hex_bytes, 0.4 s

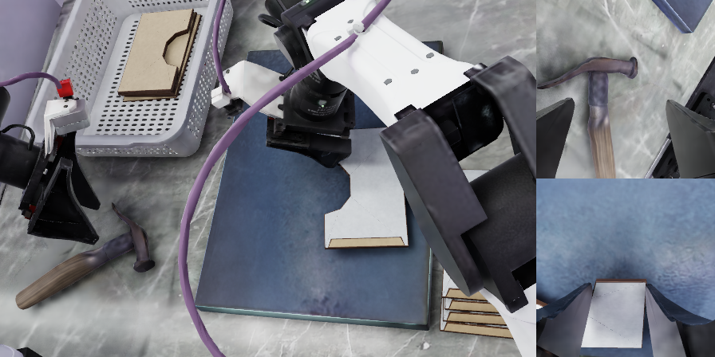R -125 652 405, -45 89 3, 4 -1 100, 50. L -439 617 331, 65 75 -11, 39 -46 -80, 85. Camera 717, -26 84 47, 95 30 0

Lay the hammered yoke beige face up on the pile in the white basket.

87280C6A0706A4F875EBA9F78F78A368E8F5653000
